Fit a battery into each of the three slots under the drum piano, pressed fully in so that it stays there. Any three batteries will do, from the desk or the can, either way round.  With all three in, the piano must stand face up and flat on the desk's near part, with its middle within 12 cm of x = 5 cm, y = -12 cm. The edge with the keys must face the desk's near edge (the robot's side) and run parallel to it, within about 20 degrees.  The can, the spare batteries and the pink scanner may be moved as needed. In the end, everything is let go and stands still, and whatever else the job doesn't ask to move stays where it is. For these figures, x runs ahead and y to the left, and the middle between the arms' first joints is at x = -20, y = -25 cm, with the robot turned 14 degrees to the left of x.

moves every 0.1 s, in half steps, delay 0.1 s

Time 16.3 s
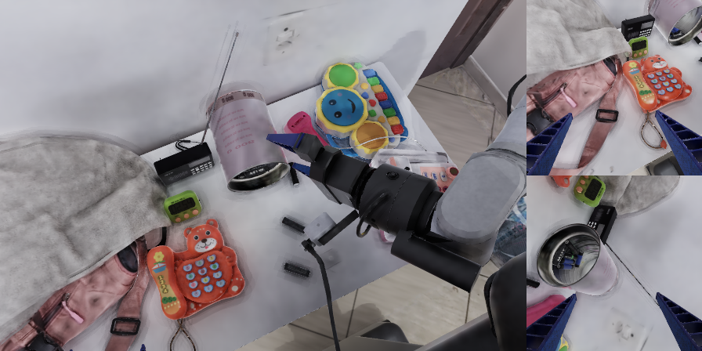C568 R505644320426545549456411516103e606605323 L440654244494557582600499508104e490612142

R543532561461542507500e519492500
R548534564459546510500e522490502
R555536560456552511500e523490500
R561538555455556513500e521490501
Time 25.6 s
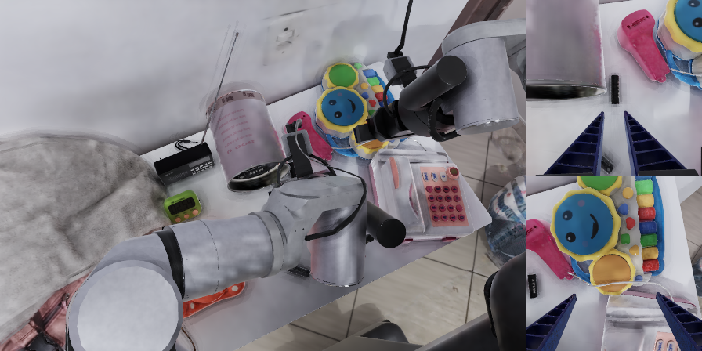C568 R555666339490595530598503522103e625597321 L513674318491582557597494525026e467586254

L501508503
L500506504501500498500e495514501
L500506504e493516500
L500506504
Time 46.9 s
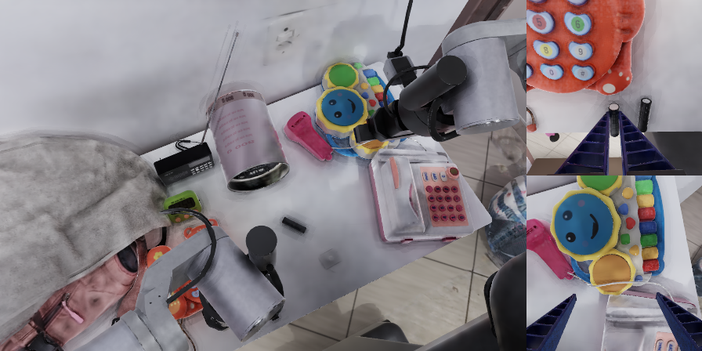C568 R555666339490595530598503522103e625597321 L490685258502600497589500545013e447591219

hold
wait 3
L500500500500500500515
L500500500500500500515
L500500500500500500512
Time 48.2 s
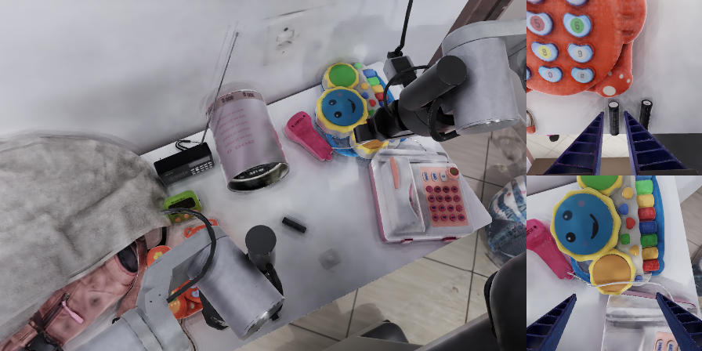C568 R555666339490595530598503522103e625597321 L490684258502600495589500546027e447590219

L510434527508492502500
L516440533508486502500
L526446543510482503500
L533448554513478505500
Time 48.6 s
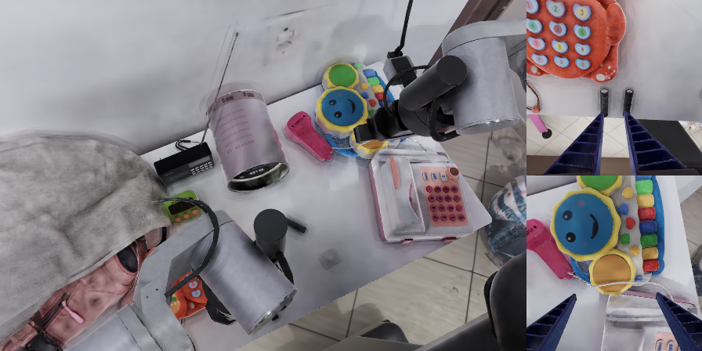C568 R555666339490595530598503522103e625597321 L494672264501600500584499555027e448587220

L522468534509488505500
L506488510
hold
hold
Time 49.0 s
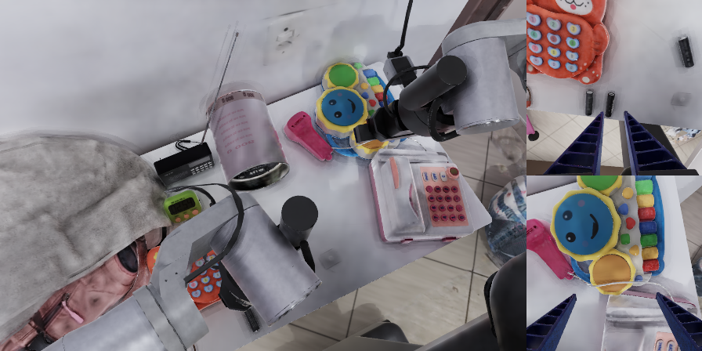C568 R555666339490595530598503522103e625597321 L496668268499600504581499559027e450584224

hold
L501500505e501500505
L506502517503494502500e506500517
L513506533504484505500e512498535
L519510546508480507500e519498553
L526512558509476508500e526498562
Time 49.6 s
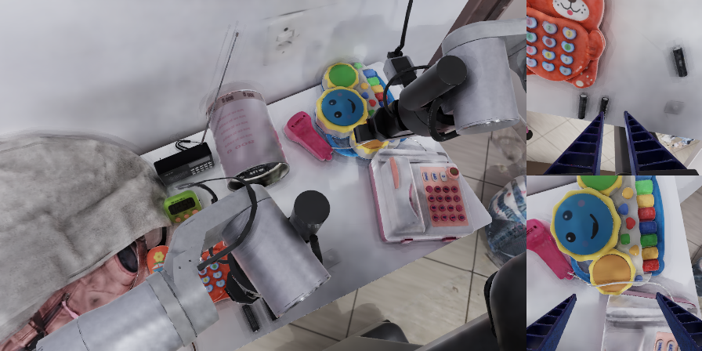C568 R555666339490595530598503522103e625597321 L498669273496600506576500565027e452584229

L534514560512474507500e534498569
L541514564515472506500e540498570
L545516562515472506500e544500570
L546516560516474505500e549500566
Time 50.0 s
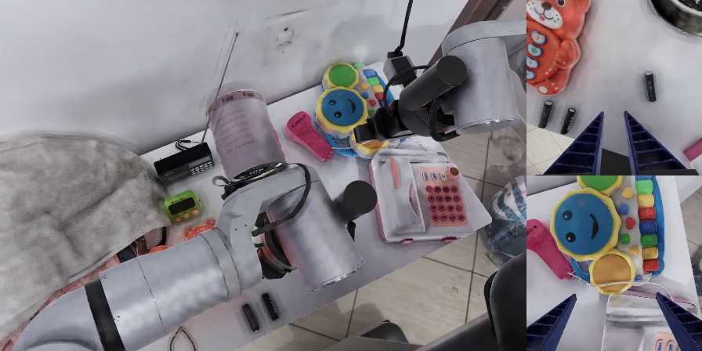C568 R555666339490595530598503522103e625597321 L506673287487598514558496581027e460584244

L545514553514478504500e548500556
L540512542512482503500e542502546
L533510531509486501500e533502534
L519506518505492499500e519500518
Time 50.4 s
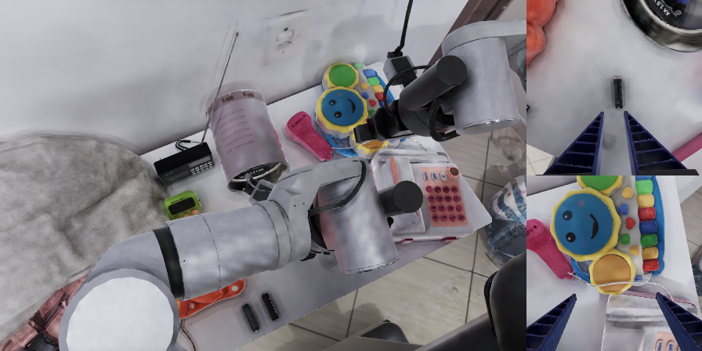C568 R555666339490595530598503522103e625597321 L515675295483596521546489588027e468584254

L508500510e508500507
hold
hold
hold
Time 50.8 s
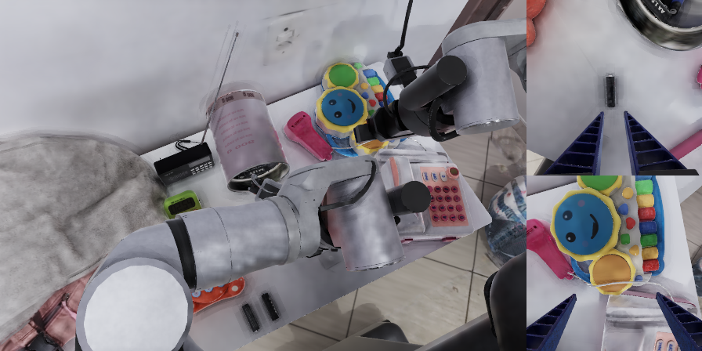C568 R555666339490595530598503522103e625597321 L516676296483596522545488588027e470585256

hold
L499508502
L499516502
L498522499
L499520497
L499518497
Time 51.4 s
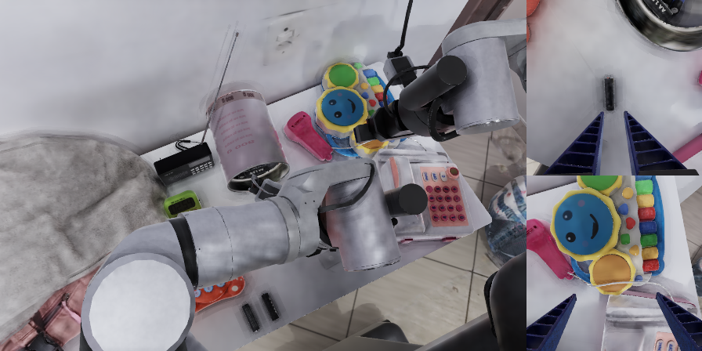C568 R555666339490595530598503522103e625597321 L515678297483596522545487588027e470586256

L499516497
L499516497
L499514497
L499512497
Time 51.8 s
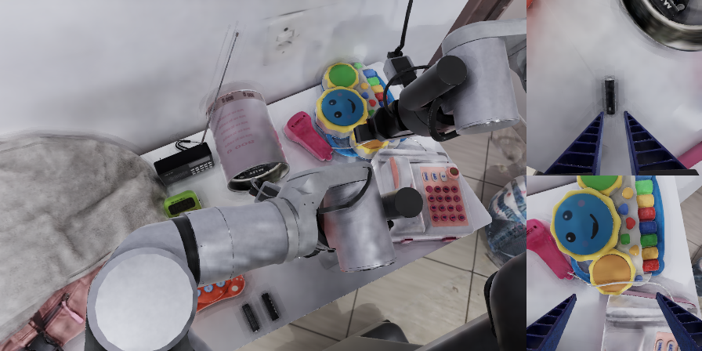C568 R555666339490595530598503522103e625597321 L515681297483596522545487588027e470587257

L499512497
L499512497
L499510497
L501510498
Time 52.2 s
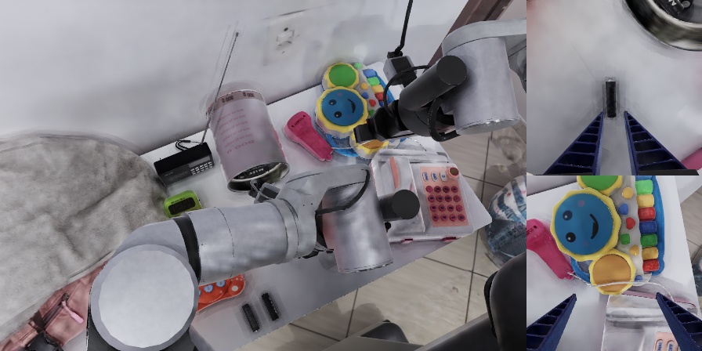C568 R555666339490595530598503522103e625597321 L515683297483596522545488588027e470588258

L501510498499498502500
L499510497
L498508499
L498508499
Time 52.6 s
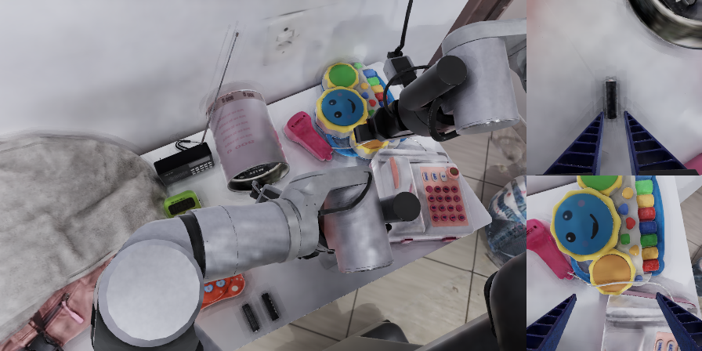C568 R555666339490595530598503522103e625597321 L515684297482596522545488589027e470589258

L498510499
L498510499
L499510497
L501510498
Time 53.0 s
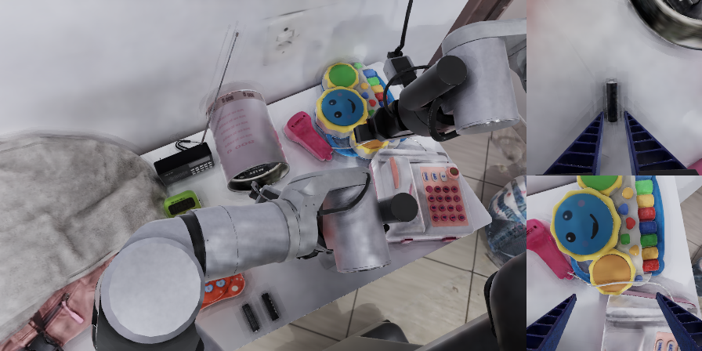C568 R555666339490595530598503522103e625597321 L515685297482596522545488589027e470590259

L501508498
L499504497
Le494510499
hold
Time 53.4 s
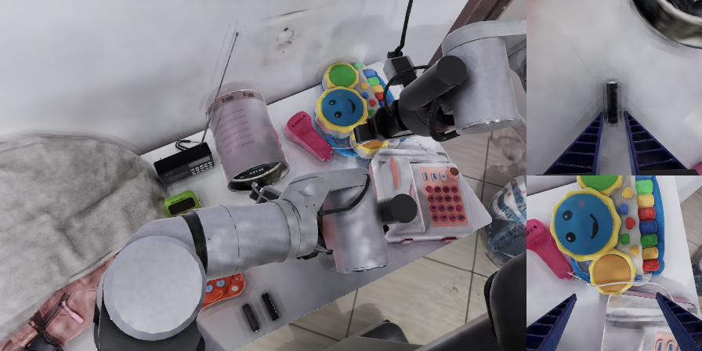C568 R555666339490595530598503522103e625597321 L515686297482596522545488589027e471590259

hold
hold
hold
L500500500500500500473
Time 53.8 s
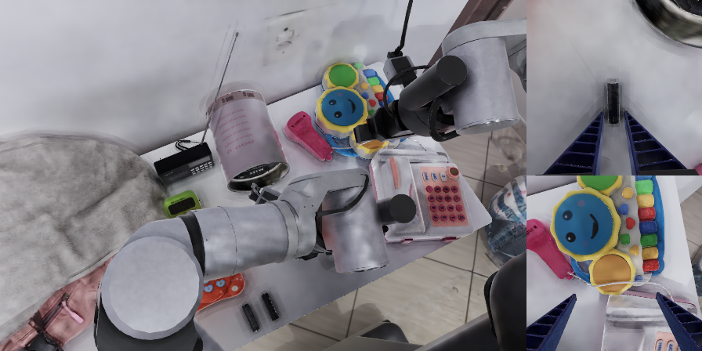C568 R555666339490595530598503522103e625597321 L515686297482596522545488589027e470591259

L500500500500500500473
L500500500500500500486
L500500500500500500487
L500500500500500500487
L500500500500500500487
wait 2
L501462498
L502426497
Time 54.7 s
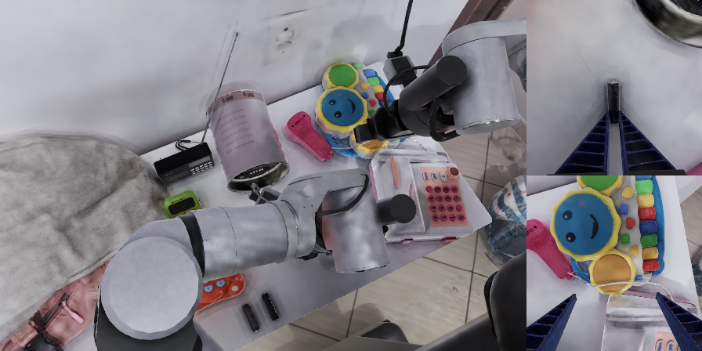C568 R555666339490595530598503522103e625597321 L515684296482596520544490589013e470589258

L506406501
L507408500
L505444503
L503480507
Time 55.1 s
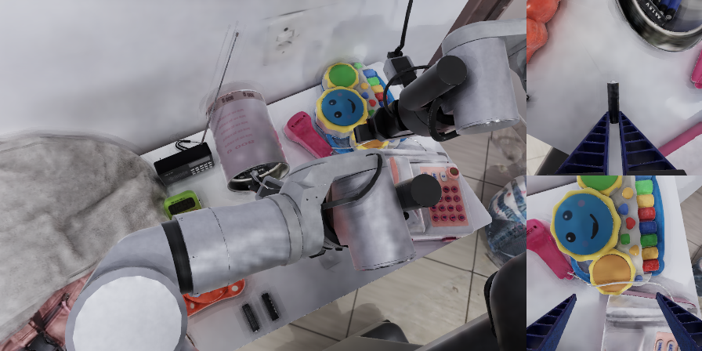C568 R555666339490595530598503522103e625597321 L516669295483596521545489589013e469583254

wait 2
L497498501e498498496
L494498499498502499490e492500493
L489496496497506498490e487502487
L485496491494506494490e479504481
